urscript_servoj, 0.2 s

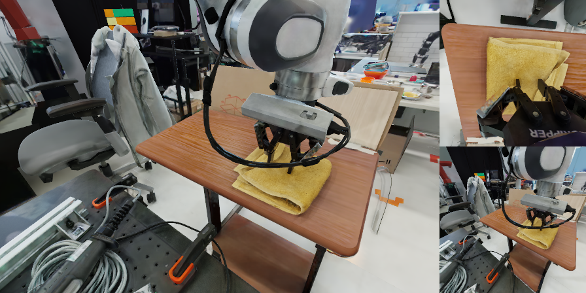R joints -15 29 -1 -118 8 145 -29, 559 -148 34, -3 9 -100, -10 99 9, 44. Camera 189 -308 336, 62 57 -54, 65 -76 -6
servoj([-0.2647, 0.5078, -0.0171, -2.0625, 0.1395, 2.5338, -0.5081])
rq_move(126)

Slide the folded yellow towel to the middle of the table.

servoj([-0.1680, 0.5359, 0.0088, -2.0258, 0.1496, 2.5518, -0.3889])
rq_move(128)
